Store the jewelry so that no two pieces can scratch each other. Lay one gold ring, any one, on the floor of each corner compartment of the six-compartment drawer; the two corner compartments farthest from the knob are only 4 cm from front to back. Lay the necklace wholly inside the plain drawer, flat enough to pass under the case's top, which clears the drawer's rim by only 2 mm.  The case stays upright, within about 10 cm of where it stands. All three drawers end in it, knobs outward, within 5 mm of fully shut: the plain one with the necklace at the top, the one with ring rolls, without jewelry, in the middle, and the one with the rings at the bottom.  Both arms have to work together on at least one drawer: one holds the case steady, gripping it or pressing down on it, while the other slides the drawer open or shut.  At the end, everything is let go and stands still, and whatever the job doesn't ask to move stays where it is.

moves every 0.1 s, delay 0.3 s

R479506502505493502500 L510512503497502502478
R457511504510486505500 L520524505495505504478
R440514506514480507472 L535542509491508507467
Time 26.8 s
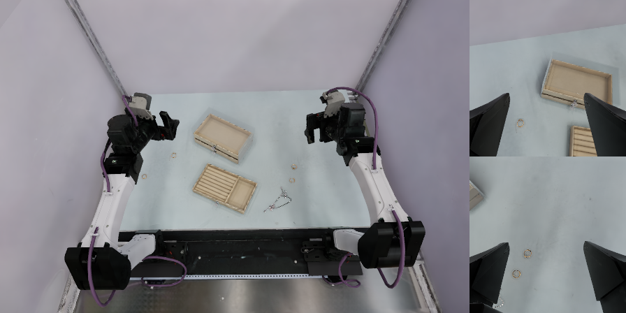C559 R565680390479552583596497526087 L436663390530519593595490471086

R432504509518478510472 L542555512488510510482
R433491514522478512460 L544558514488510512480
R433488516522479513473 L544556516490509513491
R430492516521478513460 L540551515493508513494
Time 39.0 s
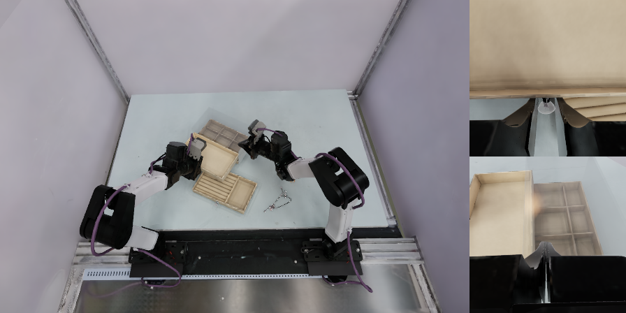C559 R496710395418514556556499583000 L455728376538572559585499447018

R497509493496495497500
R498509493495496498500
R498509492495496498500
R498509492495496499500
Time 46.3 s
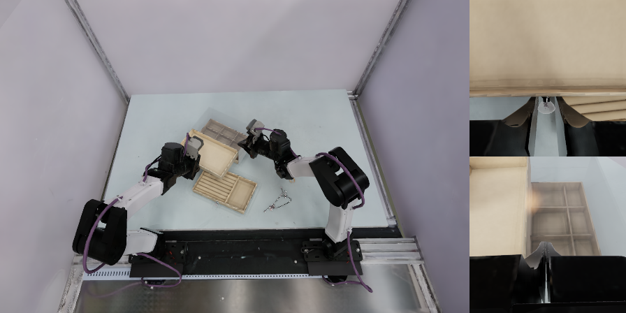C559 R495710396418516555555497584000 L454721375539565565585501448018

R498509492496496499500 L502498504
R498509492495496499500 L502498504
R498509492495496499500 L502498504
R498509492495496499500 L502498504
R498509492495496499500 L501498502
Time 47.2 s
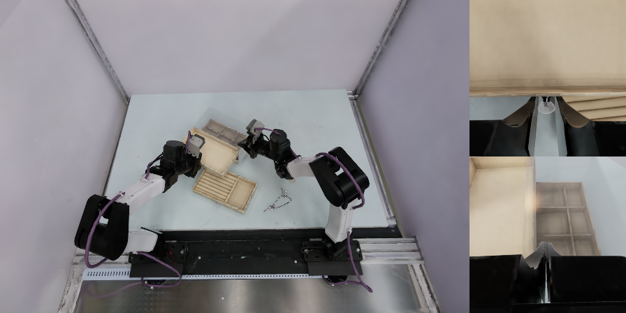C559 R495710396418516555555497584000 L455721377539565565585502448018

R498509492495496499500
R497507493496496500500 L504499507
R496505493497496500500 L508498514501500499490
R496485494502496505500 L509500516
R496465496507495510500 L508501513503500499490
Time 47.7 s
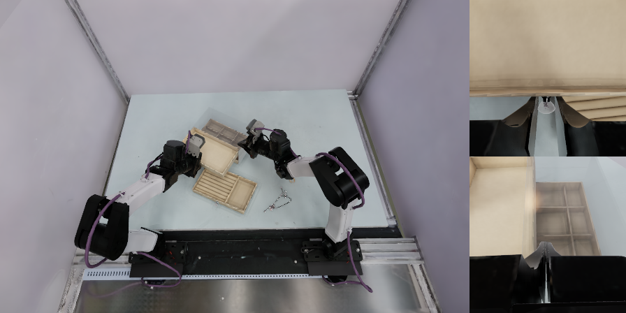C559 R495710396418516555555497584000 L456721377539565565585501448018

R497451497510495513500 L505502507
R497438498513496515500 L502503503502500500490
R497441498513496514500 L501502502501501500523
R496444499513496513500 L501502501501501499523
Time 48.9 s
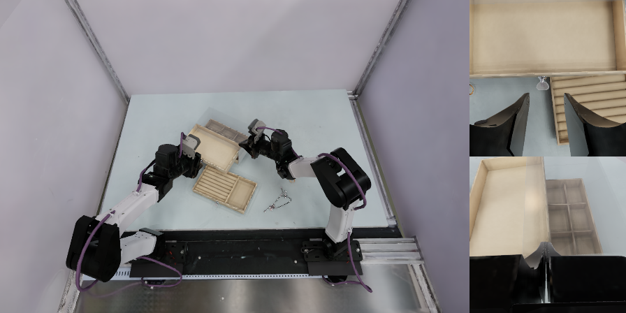C559 R496710395418517555556499583000 L455710375545550574585501448039

R517495455510490474518 L491529486492500504500
R514486461513488475509 L491528488493500504500
R513483464515485476520 L491527488493500504500
R512484465514483477513 L491528488493500504500
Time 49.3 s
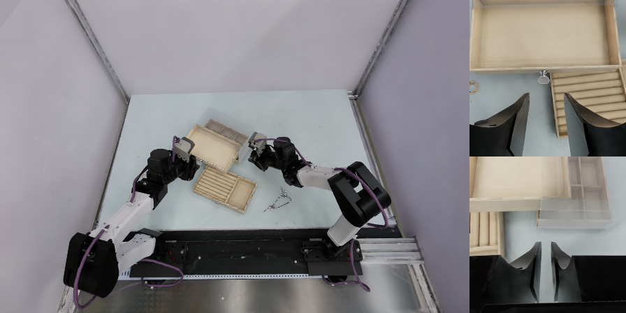C559 R508719378427547550549486586011 L454708372547546575585501447039

R512486467513480477517 L492524489493500503500
R511489468511478477510 L495517492495500503500
R510490469510475476507 L498509495497500502500
R508490469508472476500 L499505497
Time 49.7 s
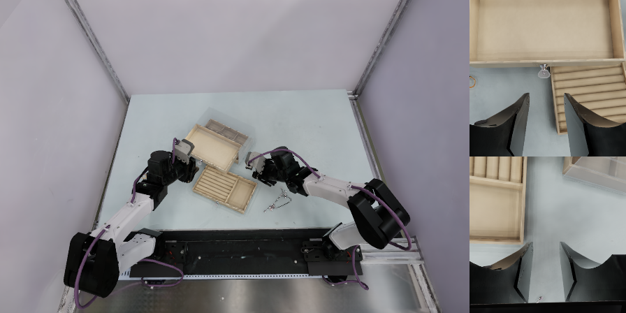C559 R516724363440569540528471591033 L452712370545550574585500448039

R505487473507470477500 L500504498
R500484478506468479500 L500502499
R492481485505468482500
R488483488503469484500
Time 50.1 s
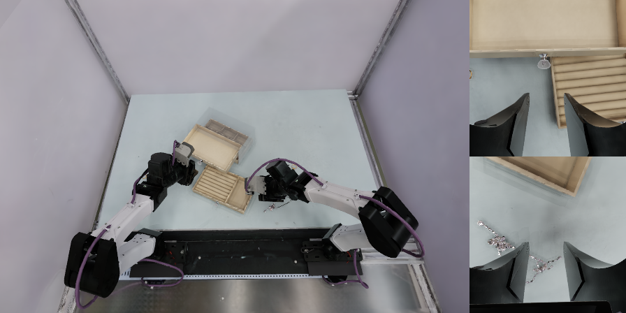C559 R525730349459587525497471596040 L452714369545552573585500448039

R483487492503474489500
R479489496503479494500
R471488503505486502500
R464486508506491509500
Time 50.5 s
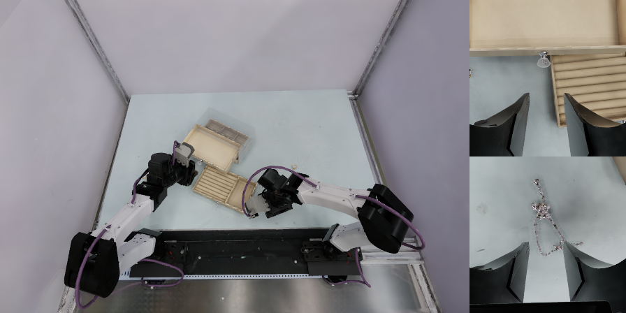C559 R532732338483598510460484590040 L452714369545552573585500448039

R461485513507496514500
R461483515507498516500
R461483517507499517500
R460483517507499517500
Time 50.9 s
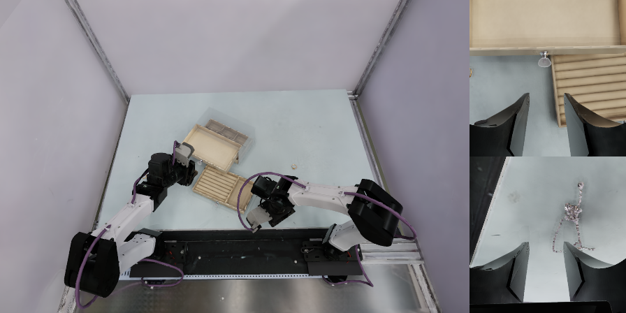C559 R535733333498600505444495583040 L451715369544552573585500448039

R460484516506499518500
R460484516506499518500
R463486515506499517500
R469490512505500515500
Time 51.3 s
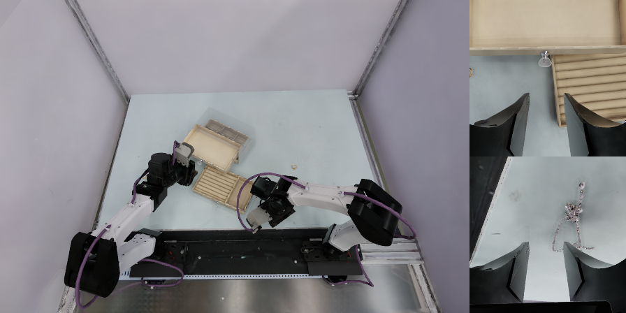C559 R534733334499600505444495583040 L451715369544553573585500448039

R476493508504500512500
R482495506503500509500
R487496505502500506500
R493498504502501504500
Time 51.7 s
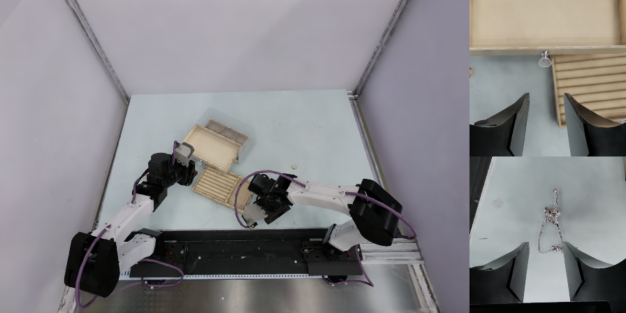C559 R529730336491599508444488582040 L451715369544553573585500448039

R497499502
hold
R503501499
R504502499
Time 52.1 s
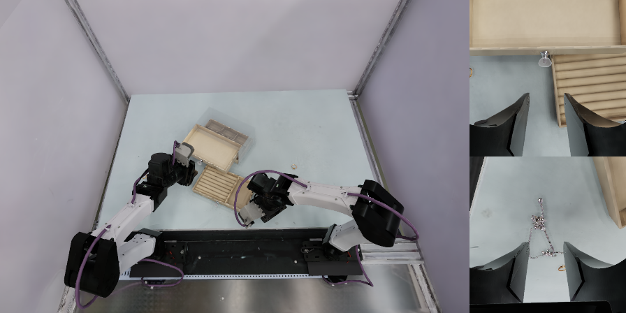C559 R524729338484598510445482581040 L451715369544553573585500448039

R504502499
R504502499
R504502499
R504502499
R504502499
R503502499
R503515497496500493500
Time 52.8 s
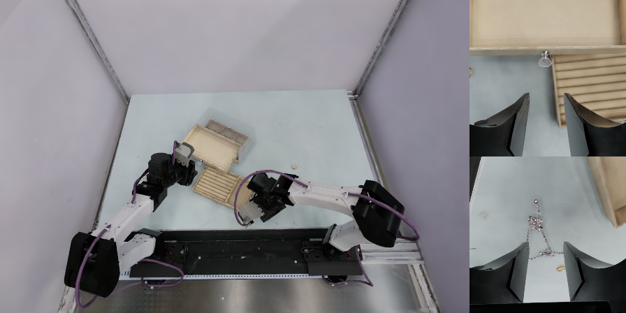C559 R524729338483598511445481581040 L451715369544553573585500448039

R503527496493500488500
R503532496491499486500
R500528498493499488500
R496514502496500493500
R493506504498500497500
R494506504499500497500
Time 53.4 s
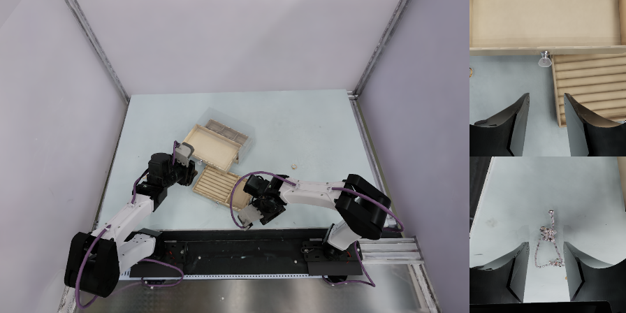C559 R526736336494600504444493582040 L451715369544553573585500448039

R496507502498499496500
R497506502499499497500
R497505502
R497505502499499499460
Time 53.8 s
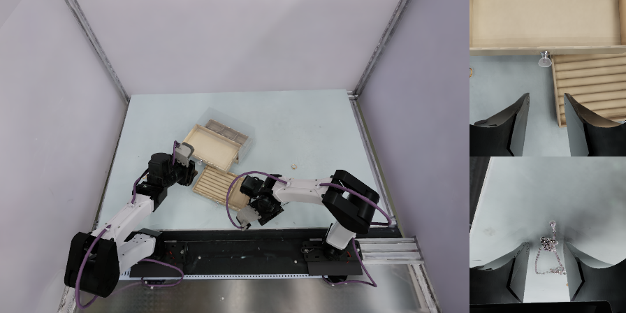C559 R526739336498600502444497583040 L451715369544553573585500448039

R497505502499499499460
R497505502499499499474
R497505502500499499486
R497505502500499500486
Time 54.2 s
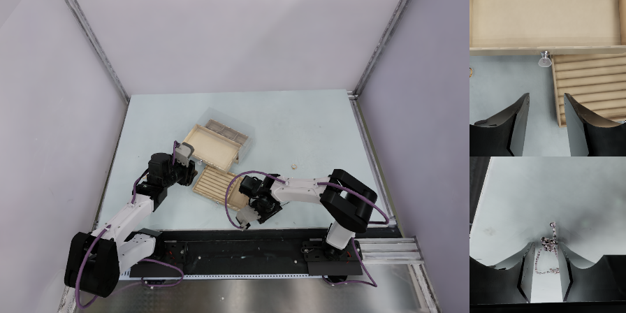C559 R526739336500600501444499583015 L451715369544553573585500448039

R497505502500500500486
R497505502
R497505502
R497505502
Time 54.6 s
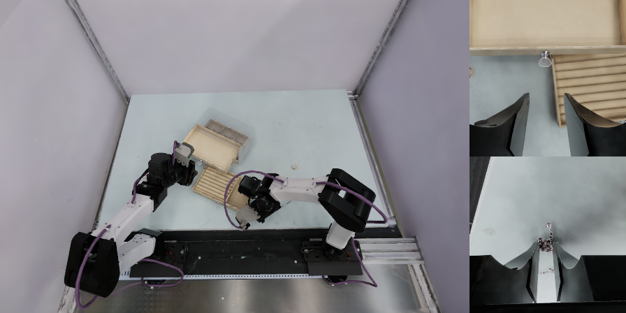C559 R526739336501600501444500583015 L451715369544553573585500448039

R497505502
R497505502
R497505502
R497505502
R497505502
R497505502
R497505502
R497505502
R497505502
R497505502
R496495502502499505490
R496486502505499508490
R499472504509501514490
R504459505512502518490
R508452507514504520490
R511452508514505520490
R514455510513508519490
R515457509512509519490
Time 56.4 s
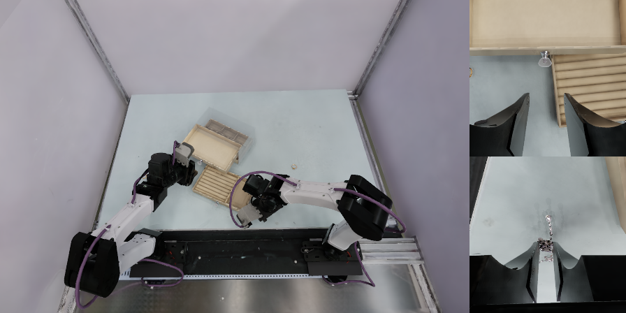C559 R525731337487599509445485582015 L451715369544553573585500448039

R506451514510513522490
R497446518507517525490
R482444525503520527490
R466438531500522529490
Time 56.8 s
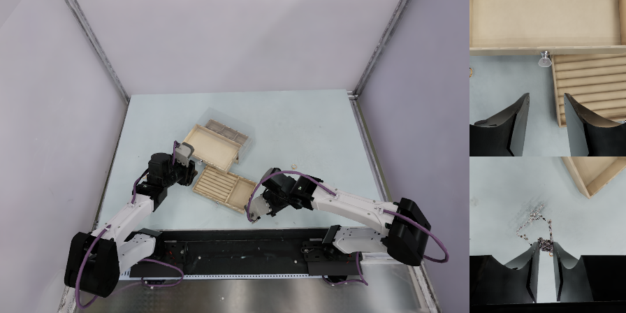C559 R526715340465590525457461581015 L451715369544553573585500448039

R455435536498522531490
R450437539496523532490
R449443542493523532490
R447445543491523533490
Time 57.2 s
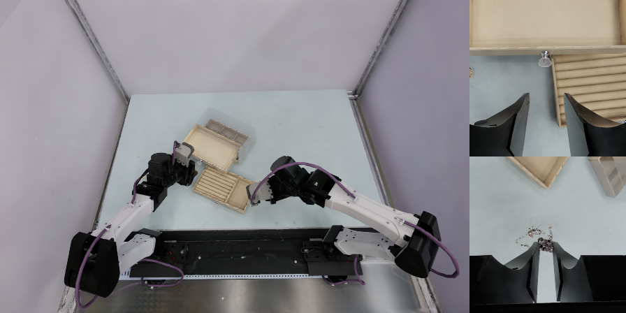C559 R523700347452580536482451585015 L451715369544553573585500448039

R443451547489523533490
R441456549487523533490
R439468551485522532490
R439476552483521531490
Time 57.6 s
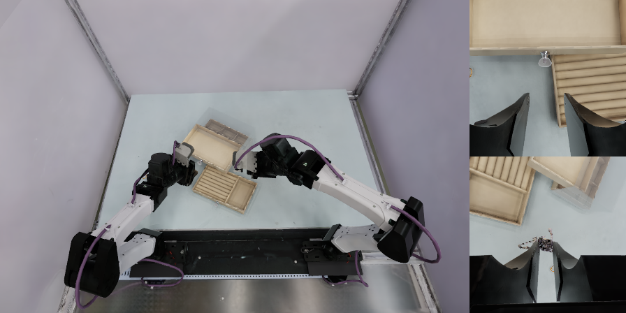C559 R508687358443570542513457589015 L451715369544553573585500448039

R443488551485518528490
R447494550487516525490
R464500536494510518490
R479501524499505513490
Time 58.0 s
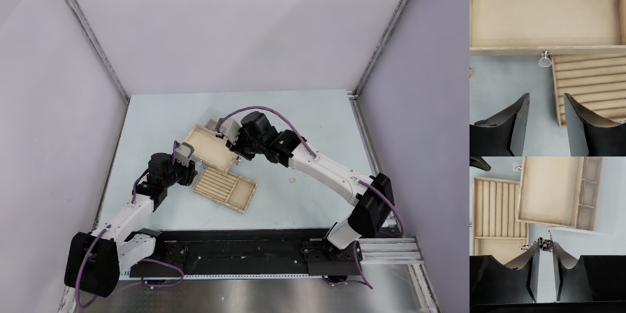C559 R489684374436563544543481588015 L451715369544553573585500448039

R492497512502502509490
R497495507503501506490
R500496505502501505490
R500493505503501504490
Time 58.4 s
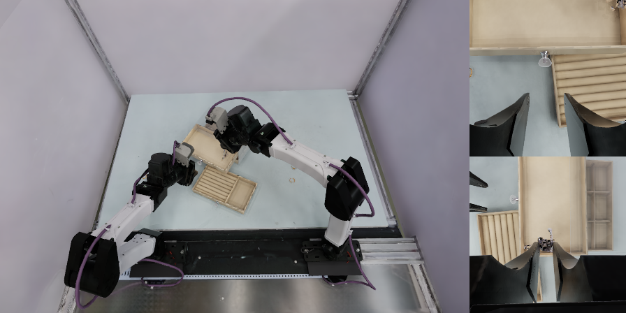C559 R481689381435562544551492586015 L451715369544553573585500448039

R499491506503501504490
R499489506503500505490
R499489506503500505490
R499489506503500505490
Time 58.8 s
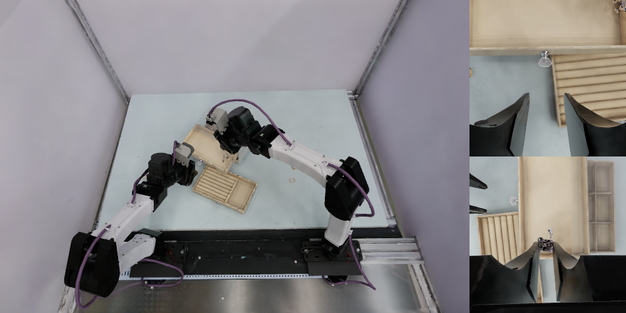C559 R481691381435561544551493586015 L451715369544553573585500448039

R500490505503501504490
R500492503502500503490
R500493501
R501493500
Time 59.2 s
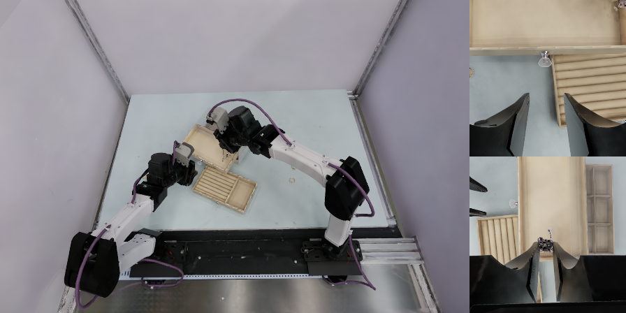C559 R480690382434560545552493585015 L451715369544553573585500448039

R501494499
R501495499
R501497499
hold
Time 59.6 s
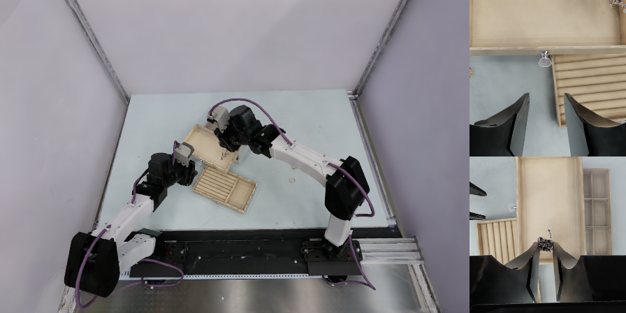C559 R480690383433558546552493585015 L451715369544553573585500448039

hold
hold
hold
hold
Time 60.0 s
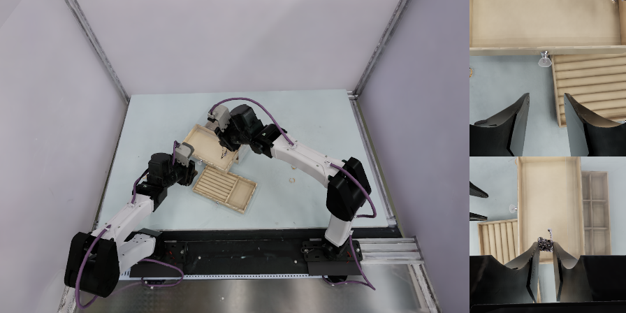C559 R480688383432557546552493585015 L451715369544553573585500448039

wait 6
R499509501
R498516503
R496523504
R493527507
R481527515
R471530522
R463532527
R457527530
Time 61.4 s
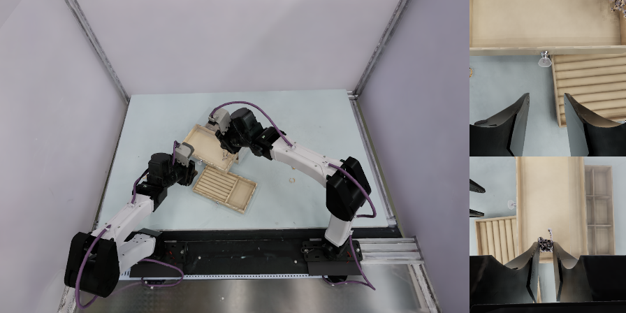C559 R480692383432558546552493585015 L451715369544553573585500448039

R455518531503501503490
R454515530504501503490
R453517528504501503490
R454521526503501502490
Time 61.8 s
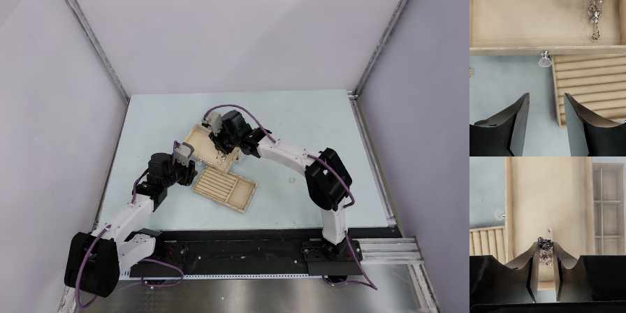C559 R472705391434561544551494586015 L451715369544553573585500448039

R458520525502501502490
R462518523
R476515513
R488516504
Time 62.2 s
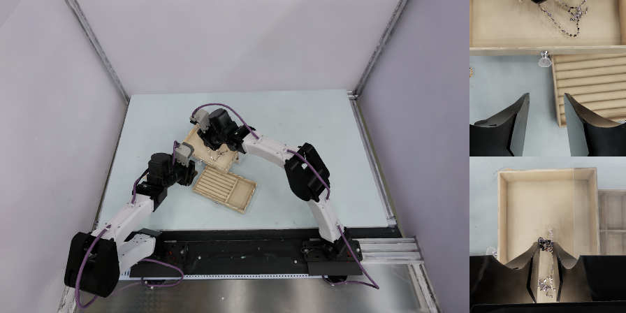C559 R461710398432559544551494586015 L451715369544553573585500448039

R499517495
R503519492
R503515493
R503512494
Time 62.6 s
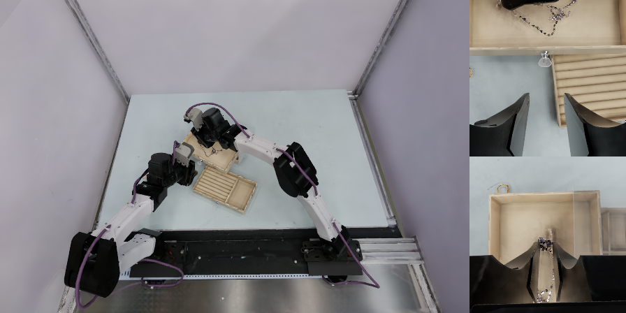C559 R455714403431557545551494586015 L451715369544552573585500448039

R502512494499502497490
R502512494498502496490
R502512494498502496490
R502512494498502496490
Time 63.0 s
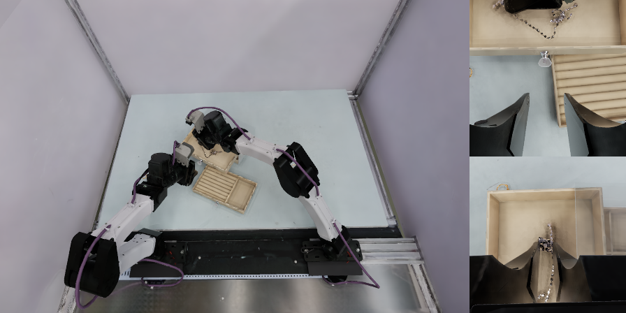C559 R455715403430555546551493586015 L451715369544552573585500448039

R502512494498501497490
R503512494497501497490
R503512494497500497490
R502512494497500497490
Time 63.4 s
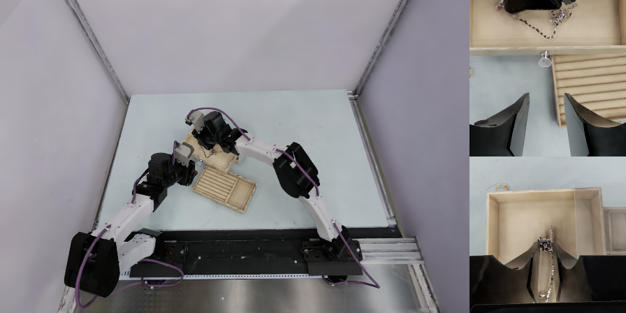C559 R455715403431554547552492585015 L451715369544552573585500448039

R502511494497499497490
R503511495497499497490
R503511495497499497490
R503511495497499497490
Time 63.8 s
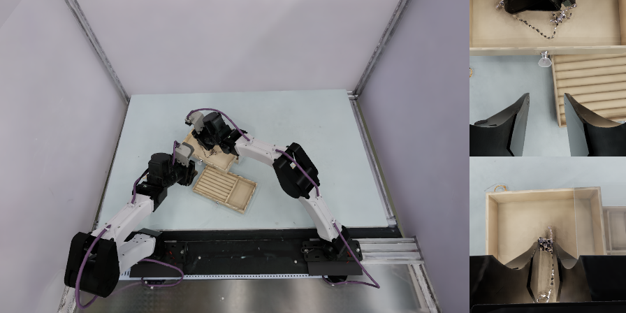C559 R455715403431554549553492584015 L451715369544552573585500448039

R503511495497499497490
R503510495497499497490
R503510496497499498490
R502509496497499498490
R502509497497499498490
R502508497498499498490
R502508498
R503507499
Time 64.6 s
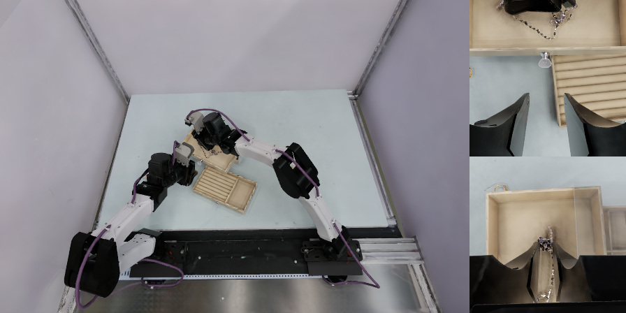C559 R455716402432554548553492584015 L451715369544552573585500448039

R503506501
R503504503
R503503504
R503503504
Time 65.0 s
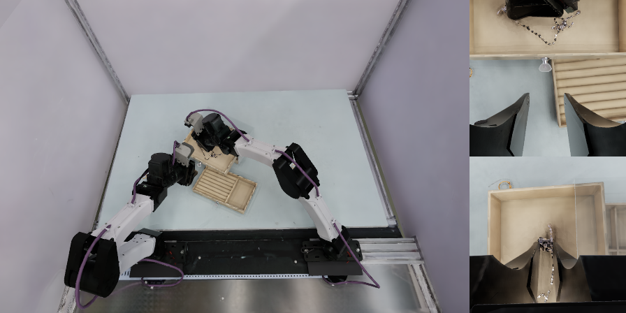C559 R455717401431556546551493585015 L451715369544552573585500448039

R502502504
R502502503
R501502503
R501502502
R501502502
R500502502
R501502502
R501502502
R501502502
R500502502
R500502501
R500502502
R502500501
R503499501
R503499500
R503499500
R503499500500501500516
R503499500500501500516
R502499500500501500515
R498491502
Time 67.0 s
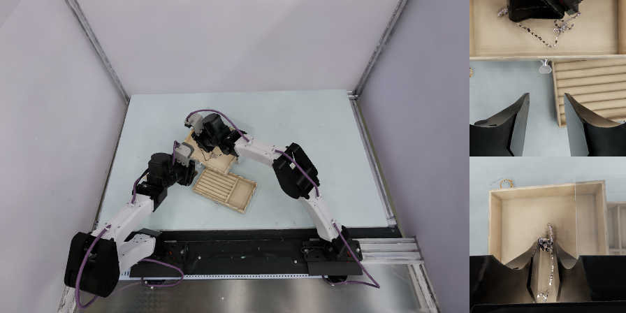C559 R455717400431556545551493586015 L451715369544552573585500448039

R498492502
R498492502
R499492501
R499482501503500503500 L502504505500501500512
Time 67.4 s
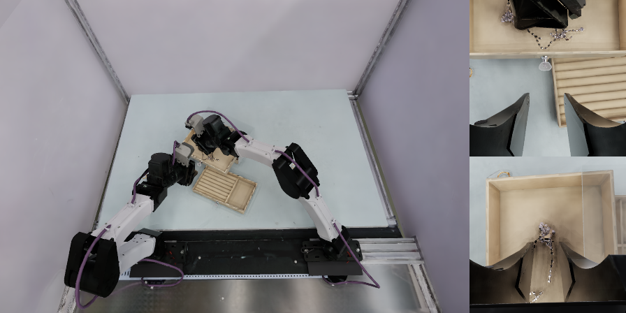C559 R456719400433559545551494586029 L451715369544552573585500448039

R499471501504500505500 L504508510500501500512
R499461501505500506500 L504507509500501500509
R498450501507500507500 L503502506
R499440501508500509500 L502495504
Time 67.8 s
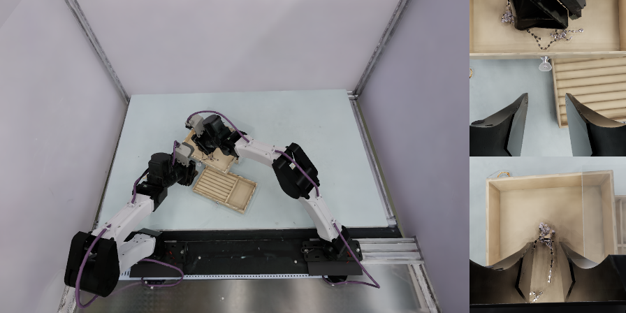C559 R456719400432558545551493585029 L451715370544553573585500448047

R499430501510499512500 L502494503
R505414500514499518491 L501496502
R510400499517499523491 L501497501
R513387501521499528486 L501497501
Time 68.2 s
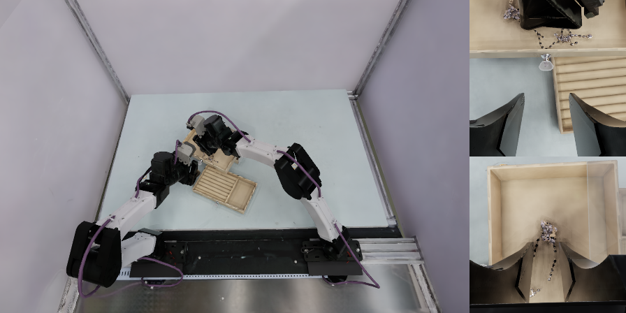C559 R459719398435561545552493585029 L452717371544554572585500448051

R510374507525499533487 L501498500
R505366509527497536482 L500498500
R503364506528496537482
R505370504528495537480 L500498500
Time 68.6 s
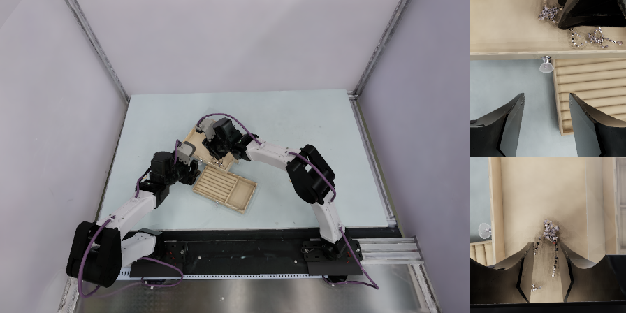C559 R470716392436563545553494584027 L452717372544553572585500448051

R509377502528495537490
R510390502528495535490
R511398504528494534490
R509407504528494532490
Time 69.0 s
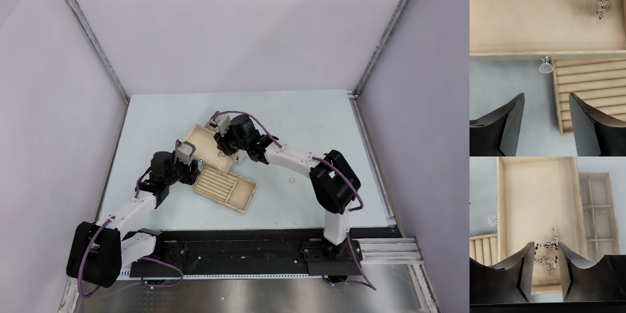C559 R479701390428547551556495583027 L452717372545552572585500448051

R508412504528494531490
R507419506527494529490
R506425506526493528490
R503438510524493525490
